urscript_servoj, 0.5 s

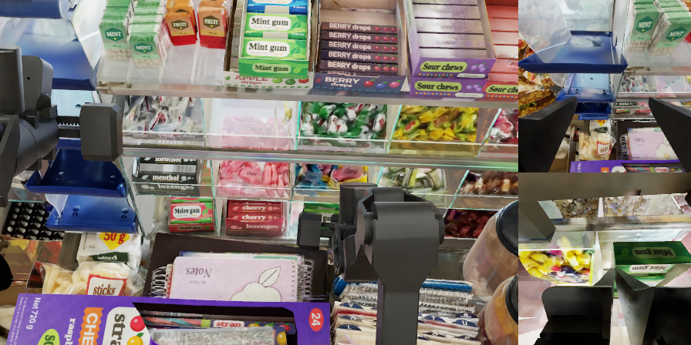R joints 3 135 48 37 4 -176, 438 -202 30, 65 -4 -76, 5 100 -1, 1. L joints -1 69 74 -45 1 -1, 349 200 437, 76 -3 -64, -2 -100 2, 86. Camera -121 -65 1061, 54 3 -84, 5 -100 0
servoj([0.0502, 2.3599, 0.8444, 0.6509, 0.0723, -3.0671]) # right
rq_move(253) # right
servoj([-0.0231, 1.2079, 1.2945, -0.7859, 0.0103, -0.0194]) # left
rq_move(0) # left

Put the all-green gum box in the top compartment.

servoj([0.0475, 2.3124, 0.7952, 0.7095, 0.0591, -3.0800]) # right
rq_move(255) # right
